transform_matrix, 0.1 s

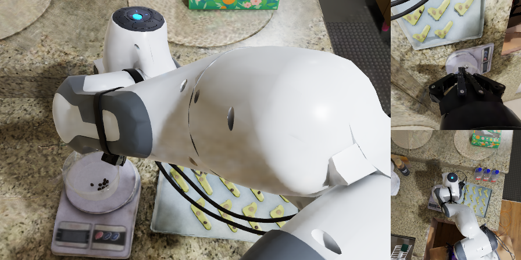R 563 132 107, 7 17 -98, -77 63 5, 4. Camera 90 180 812, 55 -24 -80, -37 -93 2
matrix: -0.633 -0.771 0.070 0.563 -0.754 0.635 0.167 0.132 -0.173 0.053 -0.984 0.107; gripper: 0.004

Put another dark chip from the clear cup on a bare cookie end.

matrix: -0.923 -0.382 0.054 0.518 -0.380 0.924 0.043 0.033 -0.066 0.020 -0.998 0.106; gripper: 0.000
